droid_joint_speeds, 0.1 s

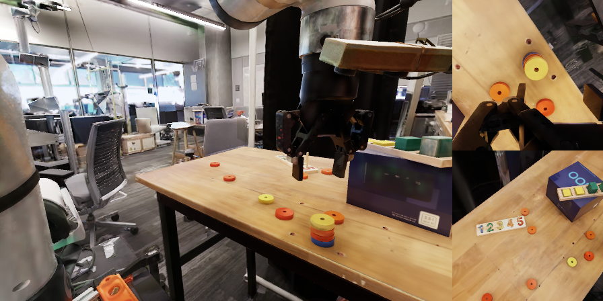R joints 0 -20 -22 -149 -7 129 -76, 380 -147 118, -1 3 -100, -86 50 3, 62. Camera 62 -304 232, 63 75 -21, 76 -65 -3

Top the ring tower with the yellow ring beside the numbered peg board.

[0.00, 0.00, 0.00, 0.00, -0.01, 0.02, 0.02, 0.21]
